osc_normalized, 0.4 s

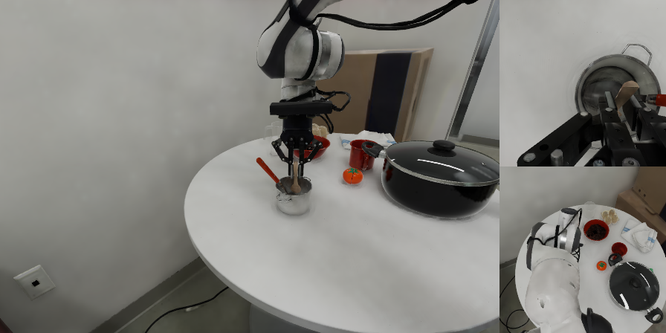R 626 88 98, -32 20 -93, 58 81 -2, 12. Camera 161 398 412, 83 -32 -46, -39 -92 -6

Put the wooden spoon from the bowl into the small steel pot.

[0.000, 0.003, 0.003, 0.006, -0.002, 0.005, 0.99]
